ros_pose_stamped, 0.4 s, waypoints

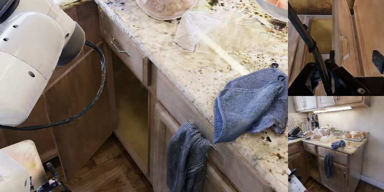R 140 555 -244, 60 8 -80, -12 99 1, 65. Camera 114 -431 755, 30 60 -74, 89 -45 0
pose: {position: {x: 0.1402, y: 0.5546, z: -0.2436}, orientation: {x: -0.055, y: 0.946, z: 0.021, w: 0.319}}
gripper: {position: 0.0653}

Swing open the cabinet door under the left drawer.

pose: {position: {x: 0.1411, y: 0.5447, z: -0.2404}, orientation: {x: -0.050, y: 0.950, z: 0.014, w: 0.308}}
gripper: {position: 0.0873}
